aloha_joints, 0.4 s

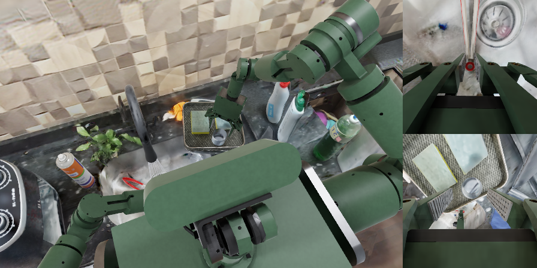R joints 30 114 77 84 46 40 24, 488 -208 135, 6 10 -99, -71 -70 -11, 69. L joints 30 115 40 -52 -72 63 -140, 377 51 -143, 16 16 -97, 70 -71 0, 17. Torso joints 343. Base. Camera 17 53 1031, 46 -18 -87, -36 -93 0
[0.523, 2.015, 0.703, -0.904, -1.249, 1.105, -2.442, 0.20, 0.522, 1.989, 1.341, 1.468, 0.806, 0.700, 0.414, 0.81, 0.343, 0.000, 0.000, 0.000]

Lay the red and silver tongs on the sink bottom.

[0.563, 2.032, 0.729, -0.832, -1.257, 1.079, -2.410, 0.00, 0.522, 1.989, 1.341, 1.468, 0.806, 0.700, 0.414, 0.82, 0.343, 0.000, 0.000, 0.000]
